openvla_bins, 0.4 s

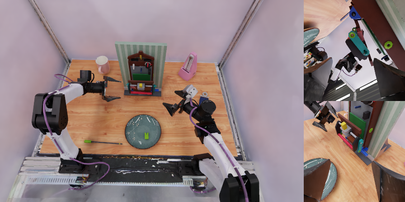R 94 -16 789, -74 -58 34, 67 -67 33, 85. L -189 -65 910, 87 0 49, 9 -99 -15, 86. Camera 917, 2 -50 -86

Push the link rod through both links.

96 147 128 123 127 107 255 111 128 120 152 116 137 255
